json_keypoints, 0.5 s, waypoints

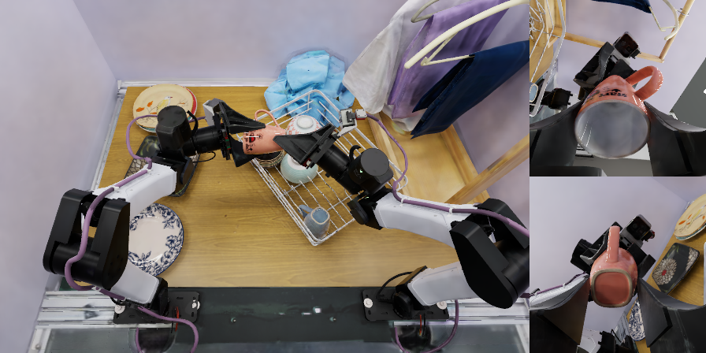R 308 -2 280, 63 74 24, 49 -13 -86, 54. L 320 48 274, 28 -96 -2, 27 6 96, 67. Camera -111 42 853, 49 -1 -87, -1 -100 0
{"right": {"points": [232.6, -90.9, 251.4, 289.9, 2.6, 312.6, 326.1, -7.1, 248.4]}, "left": {"points": [286.0, 163.3, 275.5, 331.0, 50.8, 315.5, 308.0, 45.4, 231.9]}}

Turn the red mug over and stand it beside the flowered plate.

{"right": {"points": [232.6, -91.0, 250.6, 286.2, 3.7, 318.2, 329.9, -8.2, 240.5]}, "left": {"points": [285.8, 163.5, 275.5, 325.6, 49.8, 295.9, 313.2, 46.8, 251.8]}}
